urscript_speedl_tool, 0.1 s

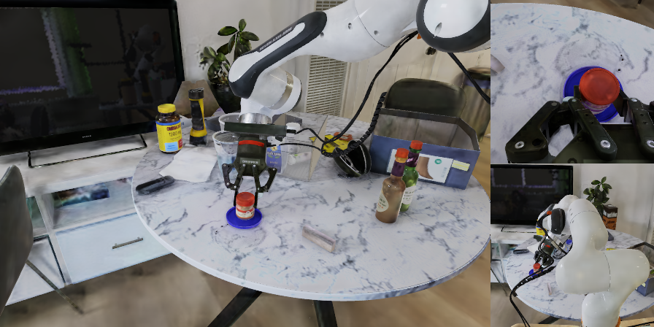R 4 425 614, -11 71 -69, -99 -1 15, 44. Camera 460, 0 46 89, 100 -1 0

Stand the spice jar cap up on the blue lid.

speedl(in_tool([-0.002, 0.002, -0.002, 0.00, 0.00, 0.00]), a=5)
rq_move(243)
